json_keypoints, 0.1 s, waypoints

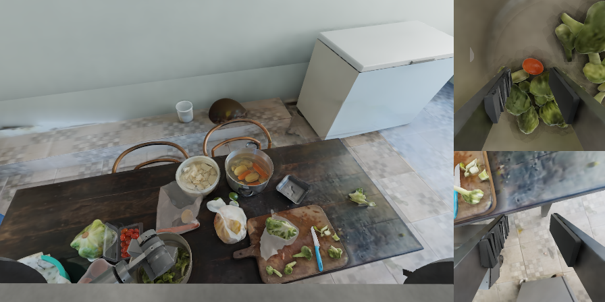R 213 -656 172, 47 13 -87, 2 -99 -14, 44. L 280 281 64, 2 14 -99, -14 -98 -14, 39. Base. Camera 65 -1 1028, 63 0 -77, 0 -100 0
{"right": {"points": [156.8, -672.3, 276.9, 212.5, -624.5, 176.7, 213.5, -687.9, 167.5]}, "left": {"points": [277.0, 264.0, 183.0, 275.4, 252.0, 60.0, 283.8, 309.9, 68.5]}, "base": [0.0, 0.0, 0.000]}

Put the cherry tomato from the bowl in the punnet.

{"right": {"points": [156.8, -671.5, 276.6, 212.3, -623.7, 176.3, 213.6, -687.5, 167.3]}, "left": {"points": [277.8, 265.0, 168.1, 277.0, 252.7, 45.3, 284.5, 309.2, 53.1]}, "base": [0.0, 0.1, 0.001]}
